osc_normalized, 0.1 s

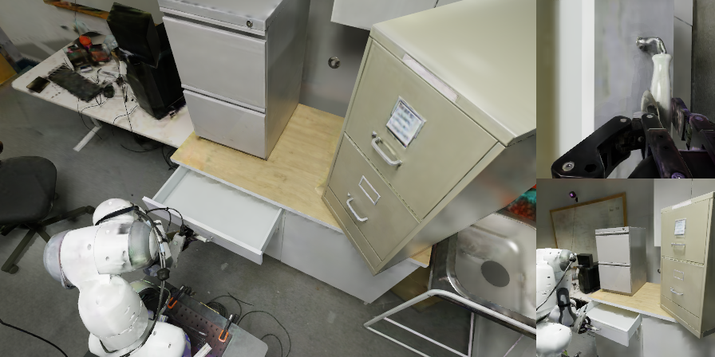R 396 181 -86, 68 -27 -69, -72 -3 -69, 12. Camera 97 -348 1117, 50 28 -82, 49 -87 0

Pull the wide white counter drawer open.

[0.015, -0.002, -0.001, -0.002, -0.003, -0.002, 0.23]
